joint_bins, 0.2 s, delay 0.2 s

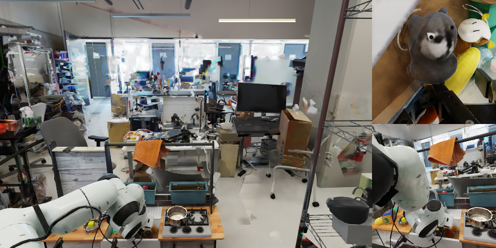R joints -41 86 26 -87 -11 186 15, 660 -132 45, 46 20 -87, 61 64 47, 47. Camera -423 -478 1099, 96 2 -28, 3 -100 0

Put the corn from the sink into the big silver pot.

129 129 127 130 128 129 128 109
